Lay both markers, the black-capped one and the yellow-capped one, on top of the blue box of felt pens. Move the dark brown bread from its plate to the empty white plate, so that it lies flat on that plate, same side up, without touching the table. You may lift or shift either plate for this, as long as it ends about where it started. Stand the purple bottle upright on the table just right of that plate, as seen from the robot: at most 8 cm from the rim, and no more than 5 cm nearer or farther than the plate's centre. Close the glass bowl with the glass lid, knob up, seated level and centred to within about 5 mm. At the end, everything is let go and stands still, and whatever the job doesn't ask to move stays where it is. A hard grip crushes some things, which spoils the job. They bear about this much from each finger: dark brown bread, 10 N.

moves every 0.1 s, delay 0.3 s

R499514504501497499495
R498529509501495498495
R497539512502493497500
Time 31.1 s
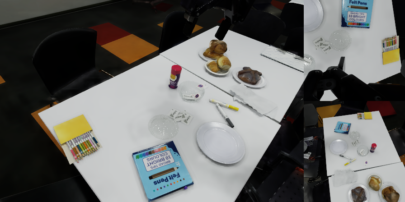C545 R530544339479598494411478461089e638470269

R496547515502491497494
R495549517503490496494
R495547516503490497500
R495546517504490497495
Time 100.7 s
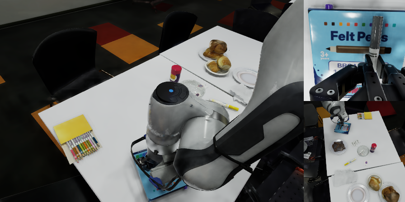C545 R515646314501600500406501466014e585493291

R501498499
R502498500
R502498500
R502498500
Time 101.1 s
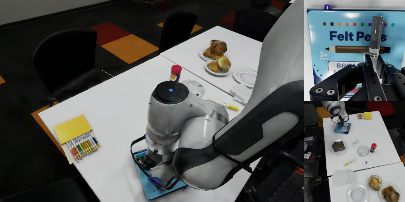C545 R515646314500600500406500467014e585493291

R502498500
R502499500
R502499500
R502499500
R502499500
R502499500
R502499500
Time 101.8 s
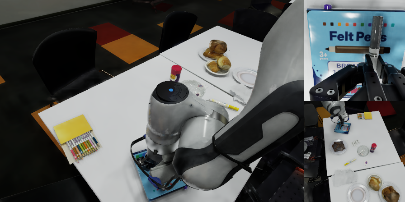C545 R515646314500600500406500466014e585493291

R502499500501500500522
R502499500501500500522
R502499500501500500522
R501499500501500500512
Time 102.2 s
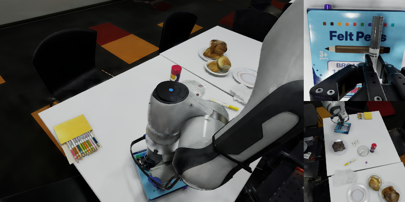C545 R515646314500600500406500466014e585493291

hold
hold
hold
hold
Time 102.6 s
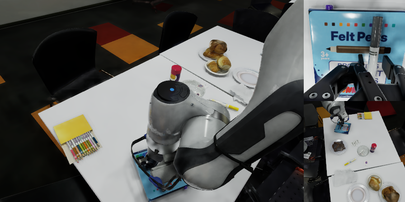C545 R515646314500600500406500466036e585493291

hold
hold
hold
hold
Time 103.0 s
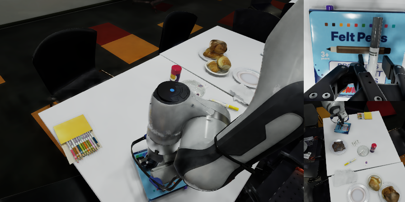C545 R515646314500600500406500466036e586492290

R502481503
R505462506
R515457515500498500500
R527458522499494498500
R534467525499492497500
R540479530499490497500
R542488532499489497500
